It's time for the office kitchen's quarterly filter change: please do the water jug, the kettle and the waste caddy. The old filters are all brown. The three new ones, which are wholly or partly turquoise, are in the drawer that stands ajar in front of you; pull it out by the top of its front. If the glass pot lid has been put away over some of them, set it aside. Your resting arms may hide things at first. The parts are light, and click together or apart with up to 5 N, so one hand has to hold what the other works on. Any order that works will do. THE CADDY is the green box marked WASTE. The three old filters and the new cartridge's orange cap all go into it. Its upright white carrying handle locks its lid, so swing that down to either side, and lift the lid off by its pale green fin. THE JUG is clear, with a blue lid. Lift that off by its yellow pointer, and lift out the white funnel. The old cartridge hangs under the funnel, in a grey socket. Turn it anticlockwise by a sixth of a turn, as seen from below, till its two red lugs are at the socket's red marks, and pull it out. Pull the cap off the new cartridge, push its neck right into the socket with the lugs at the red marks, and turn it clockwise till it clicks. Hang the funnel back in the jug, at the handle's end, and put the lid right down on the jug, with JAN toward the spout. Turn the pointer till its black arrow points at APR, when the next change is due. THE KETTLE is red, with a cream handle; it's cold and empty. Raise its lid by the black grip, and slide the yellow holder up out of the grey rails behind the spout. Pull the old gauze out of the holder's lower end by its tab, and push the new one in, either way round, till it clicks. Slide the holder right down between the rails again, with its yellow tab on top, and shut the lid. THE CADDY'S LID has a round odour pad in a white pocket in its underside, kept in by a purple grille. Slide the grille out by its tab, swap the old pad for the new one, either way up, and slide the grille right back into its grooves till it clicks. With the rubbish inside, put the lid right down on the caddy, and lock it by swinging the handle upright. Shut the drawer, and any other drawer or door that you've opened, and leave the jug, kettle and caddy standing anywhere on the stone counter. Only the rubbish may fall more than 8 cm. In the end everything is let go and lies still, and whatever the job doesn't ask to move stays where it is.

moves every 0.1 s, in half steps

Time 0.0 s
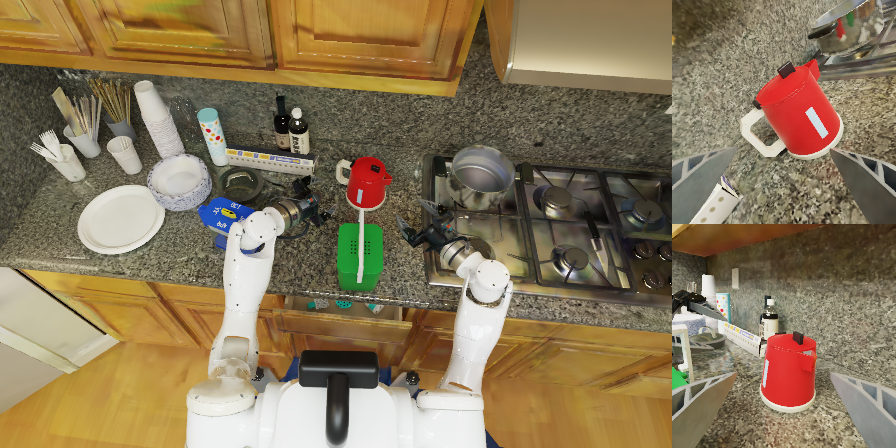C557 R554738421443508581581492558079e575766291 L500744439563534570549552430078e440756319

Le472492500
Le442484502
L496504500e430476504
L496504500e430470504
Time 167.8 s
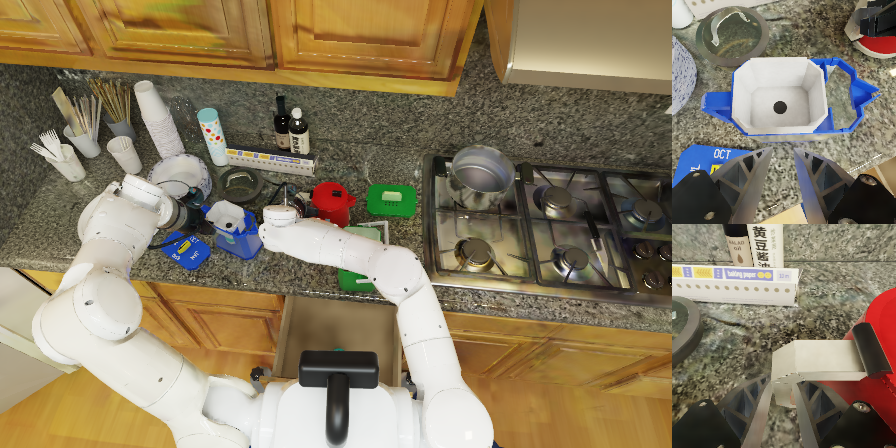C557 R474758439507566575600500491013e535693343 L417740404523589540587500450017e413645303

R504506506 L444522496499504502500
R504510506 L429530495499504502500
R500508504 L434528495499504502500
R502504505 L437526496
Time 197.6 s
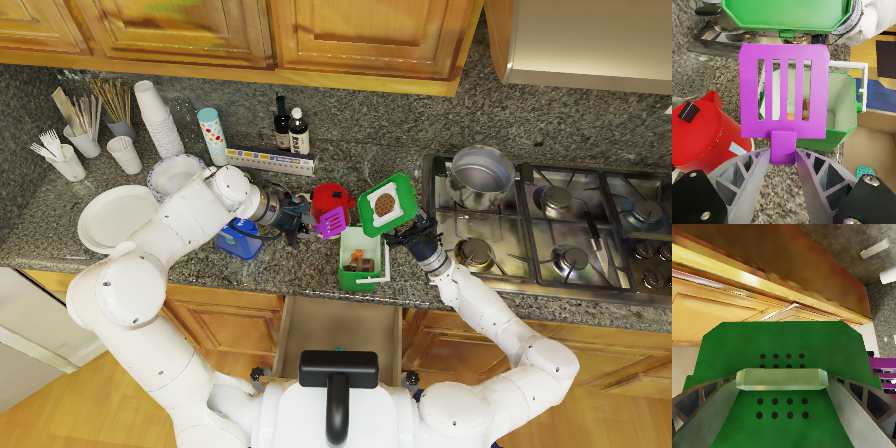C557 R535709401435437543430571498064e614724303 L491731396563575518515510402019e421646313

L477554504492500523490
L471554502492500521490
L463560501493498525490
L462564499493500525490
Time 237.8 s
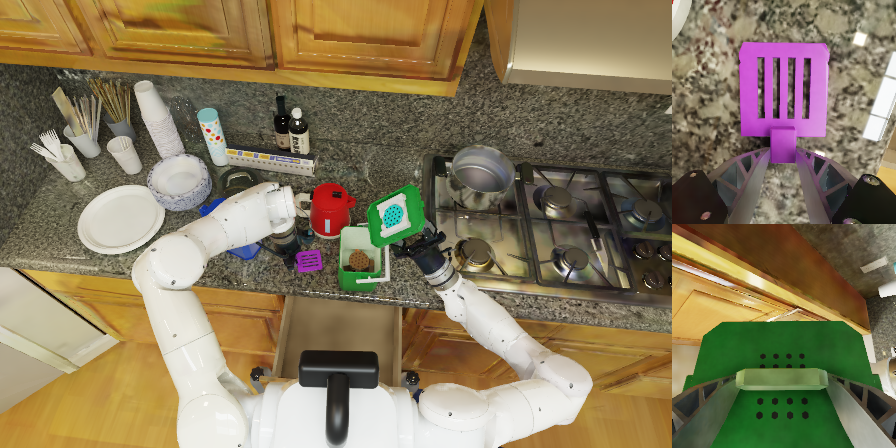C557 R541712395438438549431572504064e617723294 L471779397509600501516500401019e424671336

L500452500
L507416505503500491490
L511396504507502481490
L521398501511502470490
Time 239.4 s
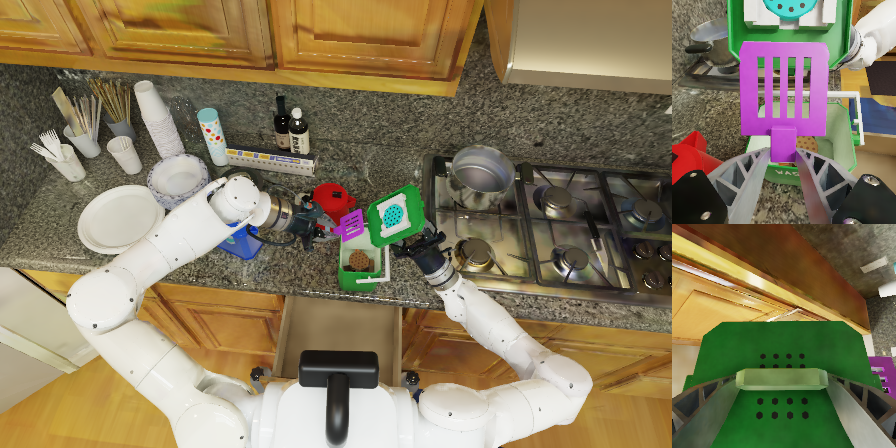C557 R541712395438438549431572504064e617723294 L506730393576562516509514401019e401673319

L529504498
L522506499
L521504501
L519504501
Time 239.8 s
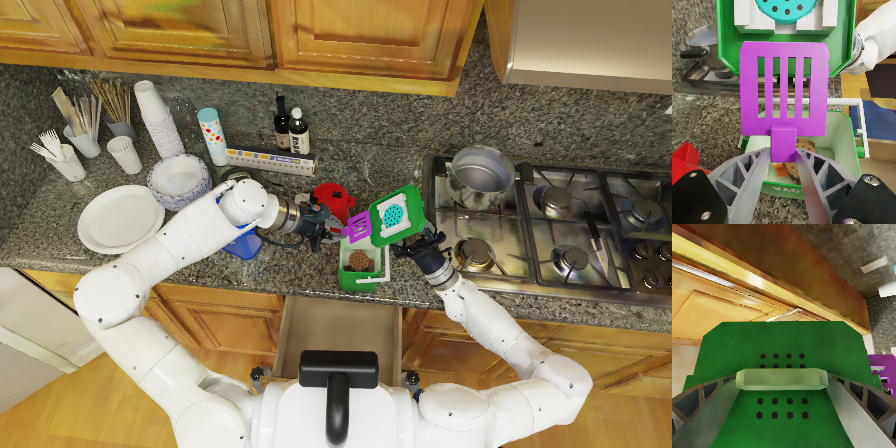C557 R541712395438438549431572504064e617723294 L510731393577562516508515401019e403673321

L516504502
L516504504
L516504504
L516502504
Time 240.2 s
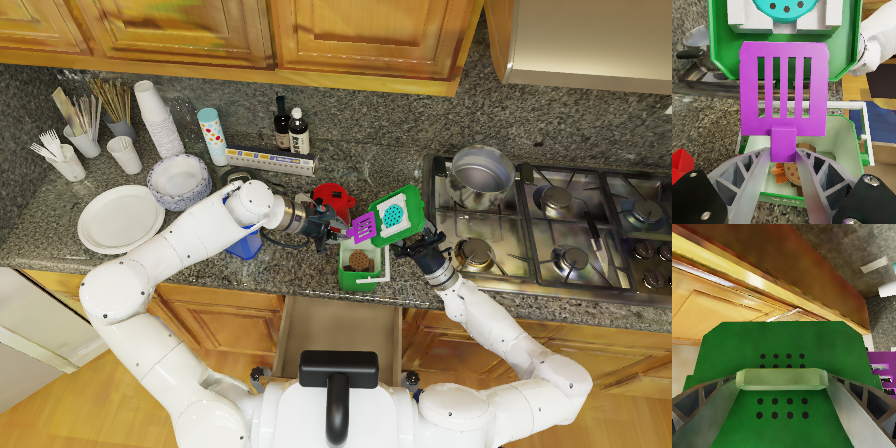C557 R541712395438438549431572504064e617723294 L513732394577562515508515401019e404673323

L510500502
L504498501
hold
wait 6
L506494500501498498490
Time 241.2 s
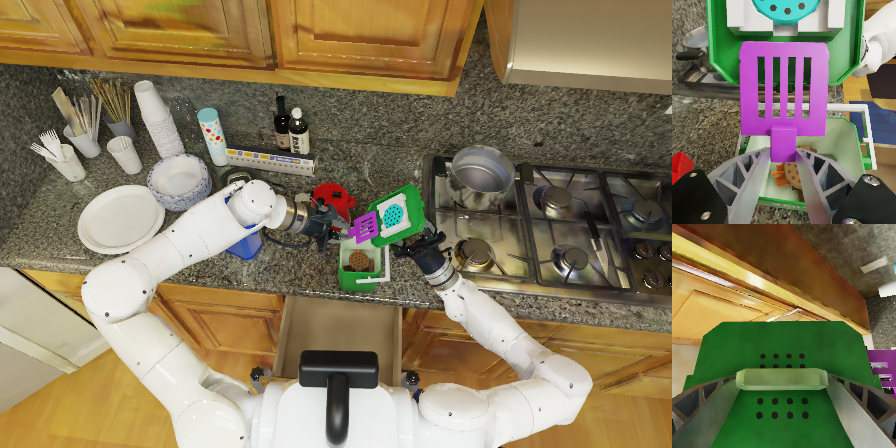C557 R541712395438438549431572504064e617723294 L514732394577561516509515401019e405673324

L511490498503496499490
L515488495
L514486497
L513486499
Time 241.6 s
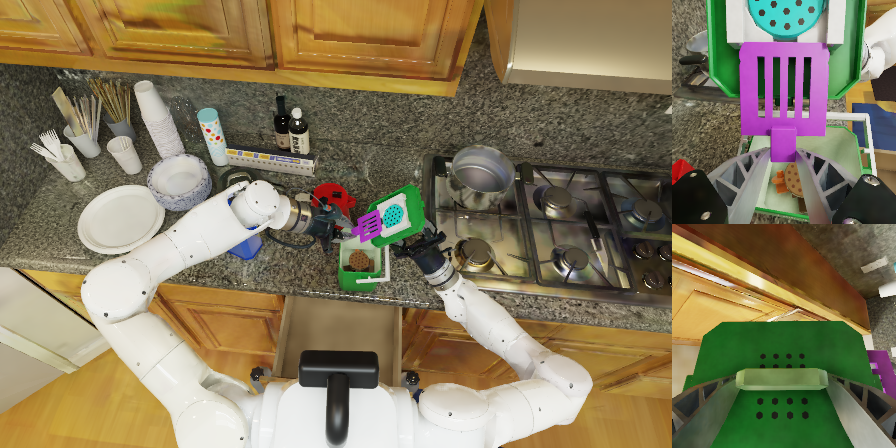C557 R541712395438438549431572504064e617723294 L516730394577561518510515402019e405672324

L513484499
L511486498
L504492500
hold
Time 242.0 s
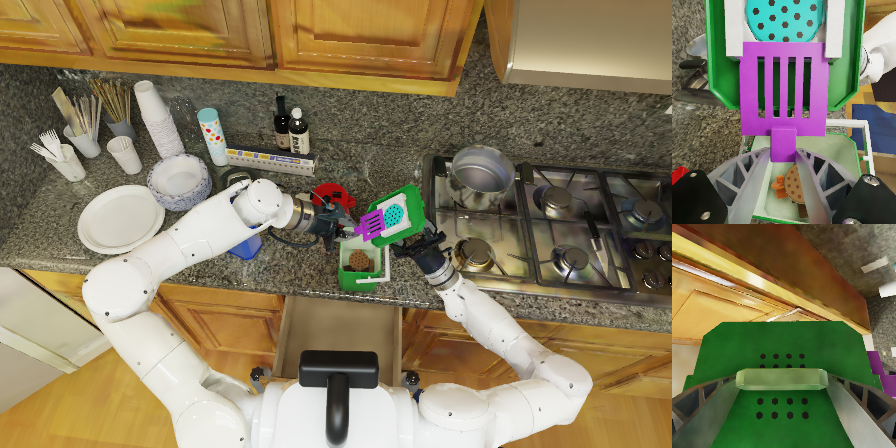C557 R541712395438438549431572504064e617723294 L518729393577561517510516402019e406671324

hold
L509488499
L520480499503498499490
L526474499
L525474496
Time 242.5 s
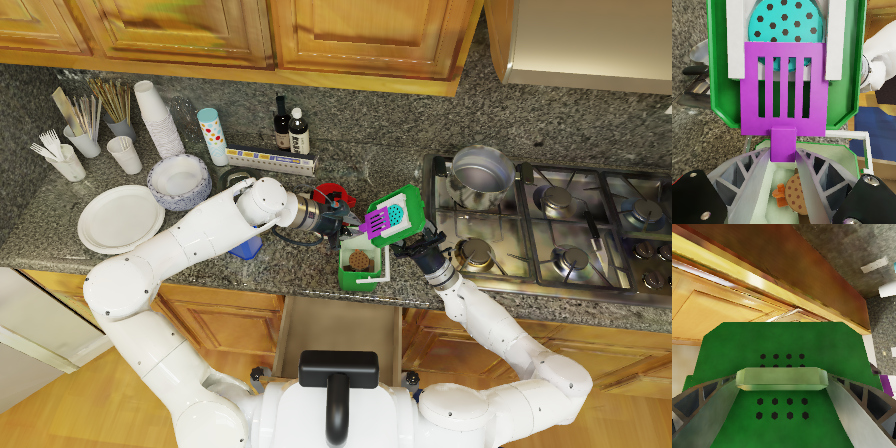C557 R541712395438438549431572504064e617723294 L521725393577560519511516402019e407670324

L524474498
L524476498502498501490
L524476498
L525474496503500499490
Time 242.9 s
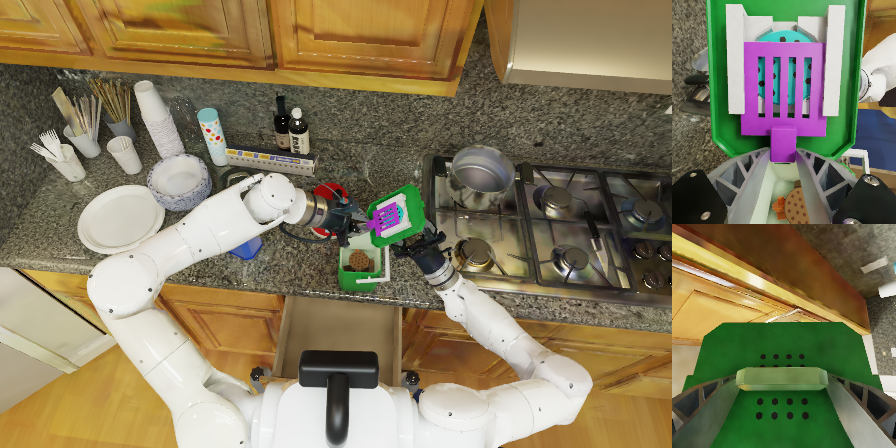C557 R541712395438438549431572504064e617723294 L526720393577560520512517402019e410668325

L524474498
L524476498
L518482498
L506494500
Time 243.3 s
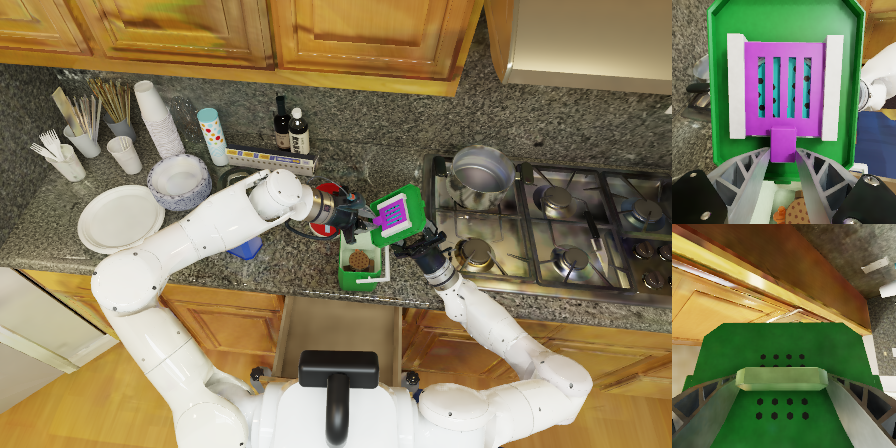C557 R541712395438438549431572504064e617723294 L529717393577560520512517402019e412666326

L503496499
L503496499
L503496499
L503496499
L503498499
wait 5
L503498499500500500514
L503498499500500500511
L500498500500500500509
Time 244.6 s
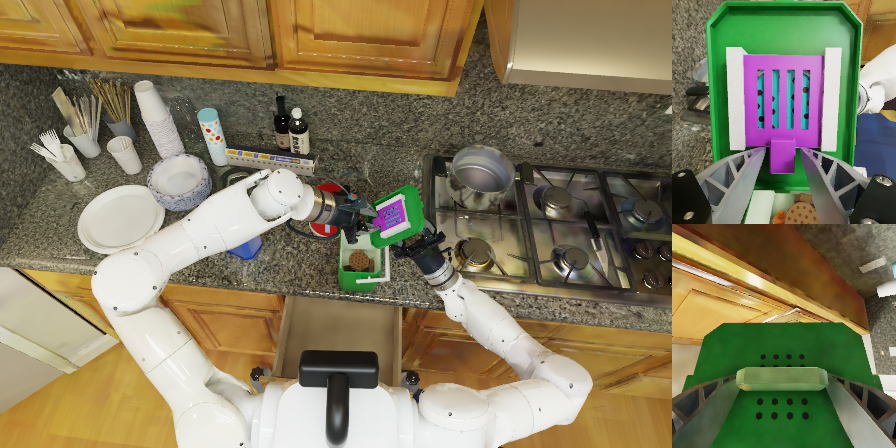C557 R541712395438439548432573504064e617723294 L530716392578560520512518402029e412666326

R504496501 L495504502
R504496501 L495504502
R504496501 L495504502
R504498501 L476488495
L457472490
L443474481499502504500
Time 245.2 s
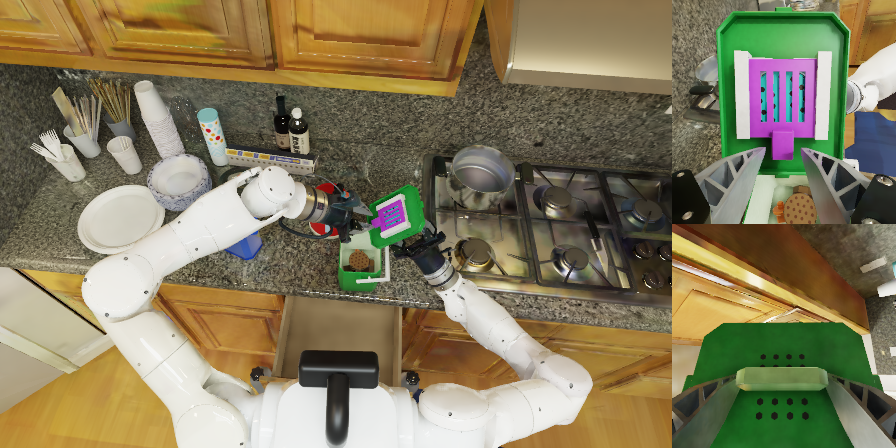C557 R541712395438439548431573504064e617723294 L525712391577560519511517402030e409666323

L436488470495504509500
L451496476493504506500
R500498500507498492490 L460516475493506506500
R498496499514498484490 L460540464492508510500
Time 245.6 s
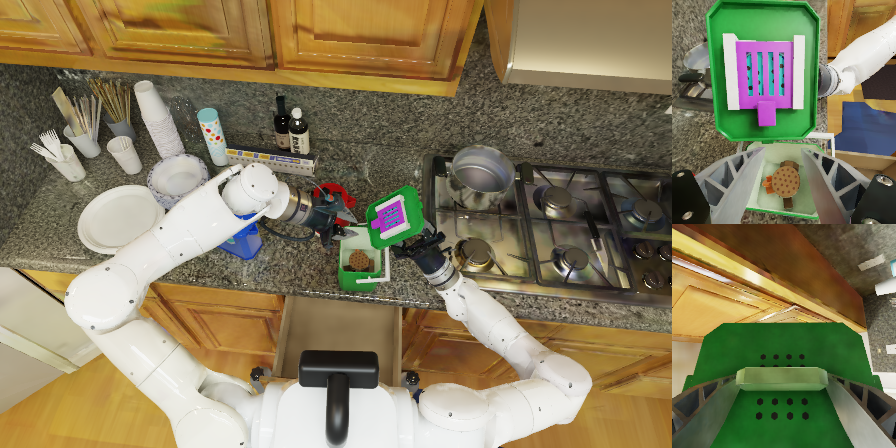C557 R540712394435439546434575505064e617723295 L515714384575565513506513401030e405665318

R502494501517498483490 L461544460491506512500
R502494501517498483490 L468546460490506509500
R503496503516498480490 L470552459490508509500
R504494501518498481490 L470556459490506509500
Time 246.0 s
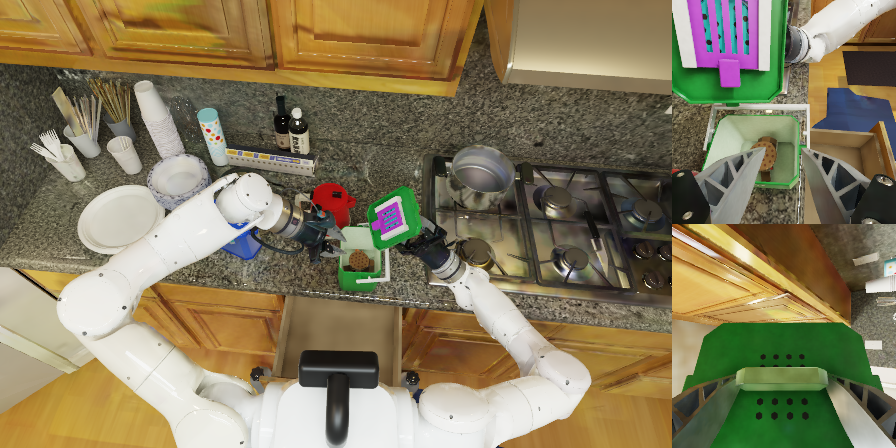C557 R540712394426444537444582513064e617723297 L509723376570571505500508400030e402667316

R504492501518498481490 L472558460492506510500
R499494502518496481490 L470560459491508512500
R501494503518498481490 L472556460490506511500
R501496503518498481490 L474556461490506509500
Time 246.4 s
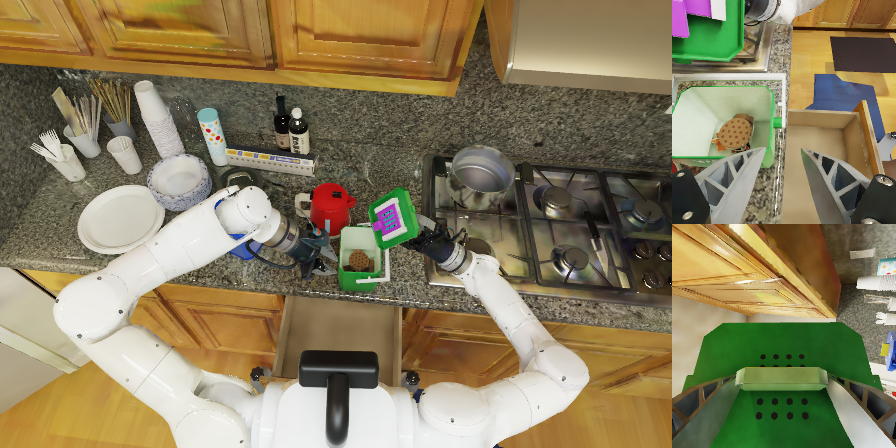C557 R539712394417451528456587522064e616722300 L503734368565576498494502400030e400669315

R504496501518498479490 L470558459490506511500
R503494503517498483490e499480519 L471554462491506512500
R504494501518498481490e499478519 L471554462491506512500
R498502499519496477490 L468556460491504512500
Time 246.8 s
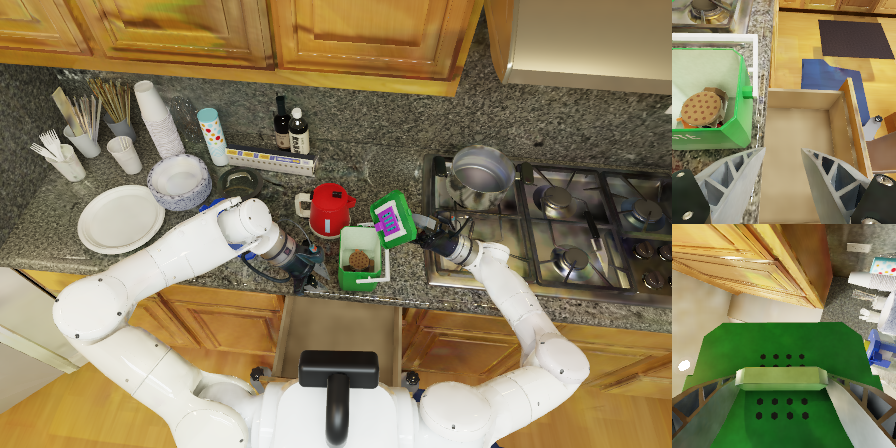C557 R539712393410461520468589532064e615719303 L498744361558581491490496401030e398670314

R501498503515498482490 L472550466492504510500
R501496503515498482490 L471546464492504510500
R500498500519498477490 L466550460491504512500
R501496503517500483490 L471542464492502510500
